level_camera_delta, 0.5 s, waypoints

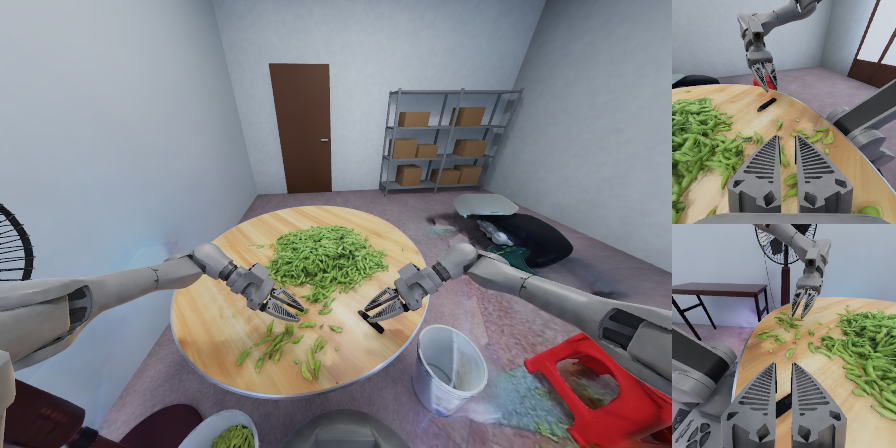R 108 562 376, -82 54 -18, -21 0 98, 27. L -128 562 377, 82 55 -19, -23 0 -97, 28. Base. Camera 645, 0 51 86, 100 1 0

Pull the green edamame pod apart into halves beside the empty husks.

R425532501500522499501 L579539505498509501501 B500500499
